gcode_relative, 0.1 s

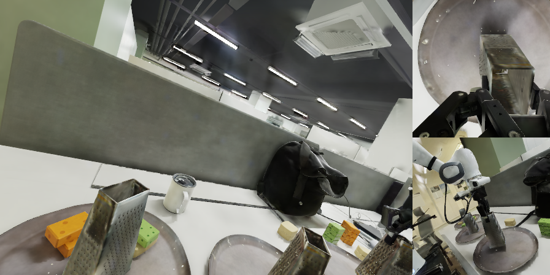R 431 -264 186, -2 1 -100, 75 67 -1, 46. Camera 312 513 346, 88 -45 -16, -37 -86 36

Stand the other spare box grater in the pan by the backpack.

G91 G1 X0.0 Y-0.3 Z-3.2 A0.0 B0.0 C0.0 S5.4
